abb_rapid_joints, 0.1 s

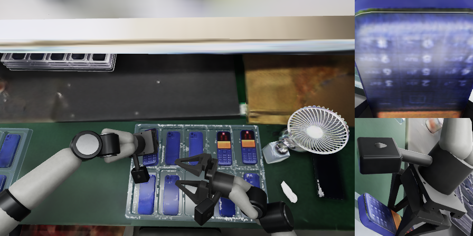R joints 16 40 -3 -133 -11 -29 -53, 388 -12 215, 26 94 -21, 61 1 79, 71. L joints -52 40 -60 -87 -56 -36 -41, 495 93 102, 25 -26 -93, -11 95 -29, 51. Camera 305 -25 772, 39 4 -92, 2 -100 -3
T_ROB_R: MoveAbsJ [16.1,39.5,-3.1,-133.2,-11.5,-28.5,-52.5], vmax, fine, tool0;
T_ROB_R: g_MoveTo 71.4;
T_ROB_L: MoveAbsJ [-51.7,40.1,-60.5,-87.1,-55.9,-36.0,-41.5], vmax, fine, tool0;
T_ROB_L: g_MoveTo 51.0;

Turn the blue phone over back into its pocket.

T_ROB_R: g_MoveTo 71.5;
T_ROB_L: MoveAbsJ [-49.6,45.6,-57.6,-88.8,-44.7,-37.8,-34.7], vmax, fine, tool0;
T_ROB_L: g_MoveTo 40.6;
